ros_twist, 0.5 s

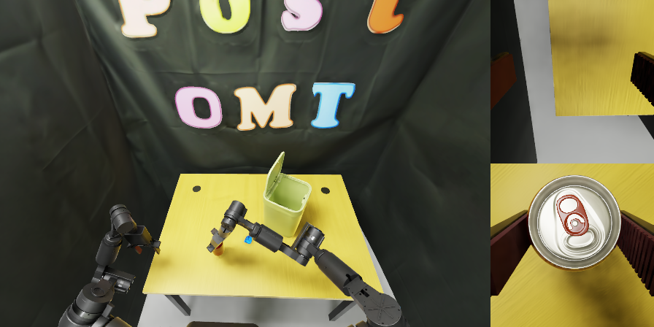R 425 129 115, 22 26 -94, 75 -66 -1, 63. L 369 459 127, -2 -2 -100, -1 -100 2, 86. Camera -84 -62 1216, 70 4 -71, 3 -100 -3

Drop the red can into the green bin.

right_twist: {linear: {x: 0.038, y: -0.150, z: 0.168}, angular: {x: -0.03, y: 0.03, z: 0.09}}
right_gripper: {position: 0.060}
left_twist: {linear: {x: 0.000, y: 0.000, z: 0.000}, angular: {x: 0.00, y: 0.00, z: 0.00}}
left_gripper: {position: 0.086}
